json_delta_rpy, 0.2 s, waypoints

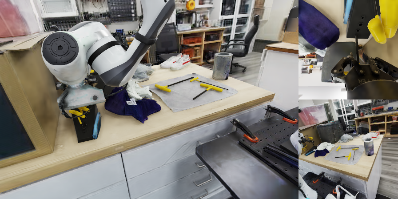R 550 598 131, 82 0 -58, 1 100 2, 45. Camera -104 561 374, 82 -33 -47, -40 -91 -6

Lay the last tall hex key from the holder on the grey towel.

{"arm": {"position": {"x": -1.2, "y": -0.8, "z": 0.8}, "rotation": {"roll": -0.1, "pitch": -0.2, "yaw": -0.3}, "grip": 0.03}}
